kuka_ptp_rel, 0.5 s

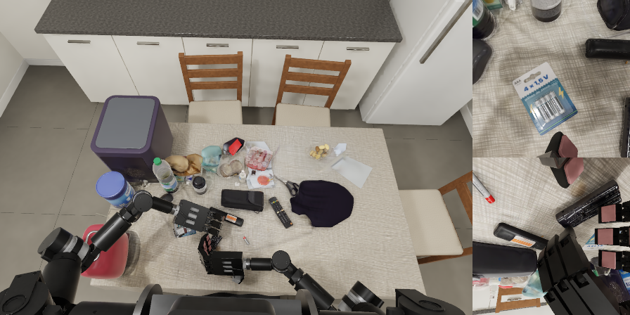R joints 114 -92 -141 -65 -78 -43 31, 286 58 47, -11 41 -90, 63 73 26, 71, tips -28 91 161, -13 164 189, -20 186 163, -16 207 136. L joints 38 70 144 73 75 69 81, 381 201 83, -71 -6 -70, -56 64 52, 115, tips -31 -93 163, 49 -213 208, 42 -241 185, 42 -259 153. Camera 79 -17 1371, 47 1 -88, 3 -100 0

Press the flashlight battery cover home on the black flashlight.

R: PTP_REL {A1 0.18, A2 -0.16, A3 0.05, A4 0.65, A5 0.46, A6 -0.14, A7 -0.57}
R: GRIP(70.5)
R: SET_index({index_x 1.1, index_y -1.2, index_z -1.2})
L: GRIP(114.5)
